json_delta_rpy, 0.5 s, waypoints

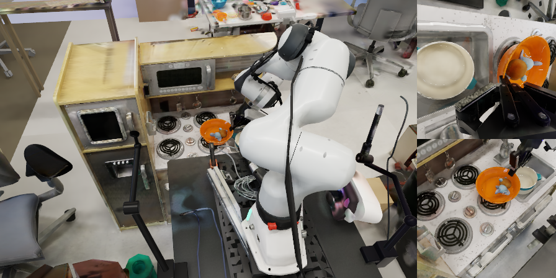R 582 20 143, -3 52 -86, -5 85 52, 3. Camera -404 236 1169, 67 -7 -74, -10 -99 0

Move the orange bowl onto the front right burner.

{"arm": {"position": {"x": 0.4, "y": 1.7, "z": -6.3}, "rotation": {"roll": 0.0, "pitch": -0.1, "yaw": -0.1}, "grip": 0.00}}
